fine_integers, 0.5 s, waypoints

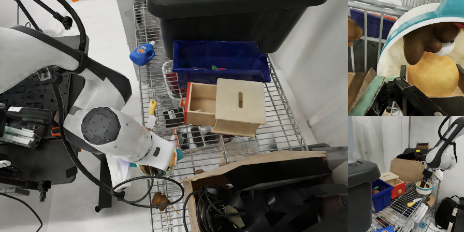R 620 -225 29, 29 9 -95, -29 96 0, 68. Camera 640 -427 713, 2 45 -89, 100 -7 -1
61955,-22522,2928,-4123,28067,660,6823

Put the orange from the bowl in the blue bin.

61881,-22471,3288,-4079,28005,638,1457
